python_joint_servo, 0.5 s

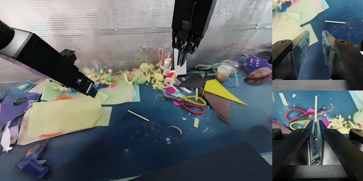R joints 40 65 -60 106 122 -87, 460 -292 232, 9 -10 -99, 83 56 2, 2. L joints -51 64 -89 57 -84 152, 398 36 224, 38 -33 -86, -67 -74 -1, 21. Torso joints 0. Base. Head -16 42. Camera 104 -15 466, 71 -21 -67, -29 -96 0
right.servo_j([0.692, 1.128, -1.047, 1.855, 2.121, -1.514])
right.gripper.move(0.002)
left.servo_j([-0.894, 1.121, -1.554, 0.995, -1.470, 2.648])
left.gripper.move(0.021)
torso.move(0.000)
base.move(0.000, 0.000, 0.000)
head.move(-0.288, 0.733)

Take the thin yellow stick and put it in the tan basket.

right.servo_j([0.760, 1.143, -0.761, 1.684, 2.234, -1.830])
right.gripper.move(0.000)
left.servo_j([-1.008, 0.864, -1.638, 0.991, -1.566, 2.640])
left.gripper.move(0.023)
head.move(-0.287, 0.731)
